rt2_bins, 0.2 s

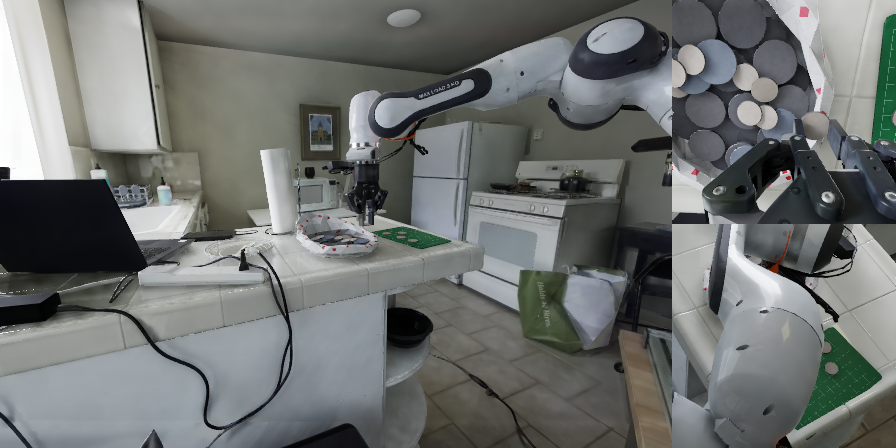R 704 36 69, -1 0 -100, -38 -93 1, 28. Camera 230 694 237, 65 -73 -21, -75 -67 -2

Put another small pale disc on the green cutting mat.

0 118 109 127 128 128 128 201
